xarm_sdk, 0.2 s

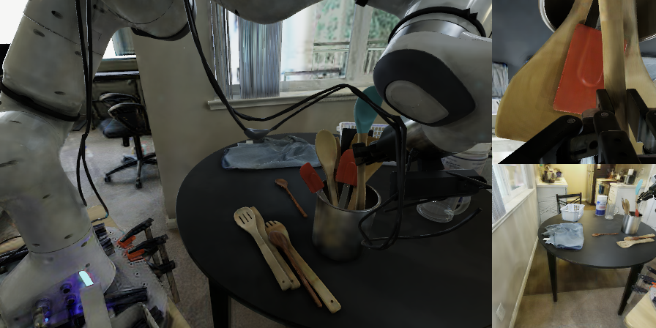R 540 -337 249, 40 65 -65, -83 55 4, 16. Camera 12 -564 514, 58 67 -46, 75 -66 -2
arm.set_servo_cartesian([540.3, -337.3, 249.5, 176.1, 49.4, -126.5])
arm.set_gripper_position(159)

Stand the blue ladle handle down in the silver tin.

arm.set_servo_cartesian([552.2, -332.7, 246.8, 181.1, 52.8, -121.6])
arm.set_gripper_position(0)
